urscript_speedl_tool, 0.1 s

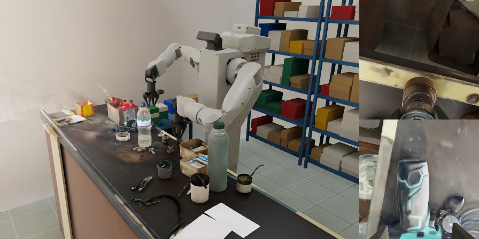R -190 667 2115, 1 97 -24, -68 -17 -72, 49. L -4 800 1899, 0 100 -1, 76 0 -66, 25. Camera 844, 0 34 94, 100 0 0

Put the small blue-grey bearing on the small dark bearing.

speedl(in_tool([0.000, 0.000, 0.000, 0.00, 0.00, 0.00]), a=5) # right
rq_move(113) # right
speedl(in_tool([0.003, 0.000, 0.026, 0.00, 0.00, 0.00]), a=5) # left
rq_move(255) # left
